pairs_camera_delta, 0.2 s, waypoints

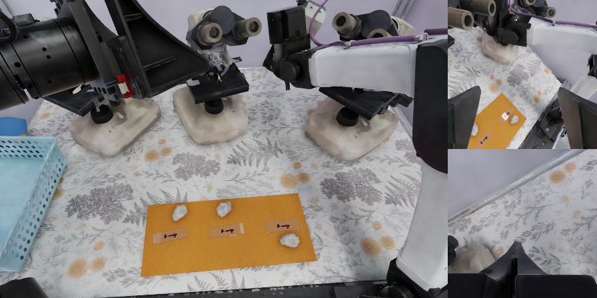R 145 -233 680, 20 -51 84, 91 42 4, 0. L -55 -100 298, 77 -45 46, 59 20 -78, 87. Camera 571, -1 -61 -79

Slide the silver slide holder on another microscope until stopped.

R: position x=-27 y=-6 z=-1 rotation rx=+2.6 ry=-14.8 rz=+5.8 | L: position x=+0 y=+0 z=+0 grip=+1
